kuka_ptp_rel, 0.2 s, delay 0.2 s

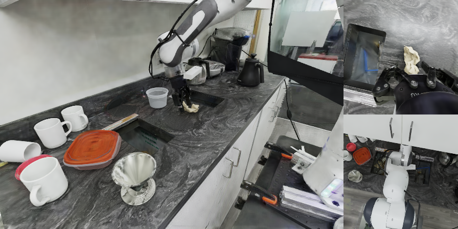R joints 3 30 -3 -103 -4 116 -13, 572 -11 19, -30 -7 -95, -24 97 0, 78. Camera 134 575 402, 59 -64 -50, -75 -66 -4

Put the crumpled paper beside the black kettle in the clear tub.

PTP_REL {A1 -0.10, A2 -0.13, A3 0.05, A4 -0.28, A5 0.10, A6 0.28, A7 -0.03}
GRIP(18.1)
